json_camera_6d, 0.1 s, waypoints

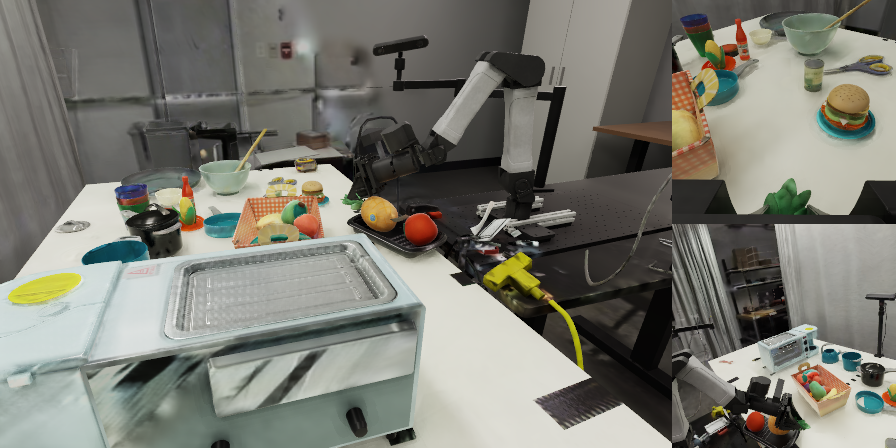R 47 -71 1068, -83 22 50, 43 -31 85, 29. Camera 441, 0 -92 -40
{"arm": {"position": [0.047, -0.071, 1.068], "rotation": [-0.346, -0.924, -0.161, 0.429, -0.308, 0.849], "gripper": 0.029}}

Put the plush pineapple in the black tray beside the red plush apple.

{"arm": {"position": [0.049, -0.063, 1.074], "rotation": [-0.319, -0.930, -0.181, 0.423, -0.311, 0.851], "gripper": 0.000}}
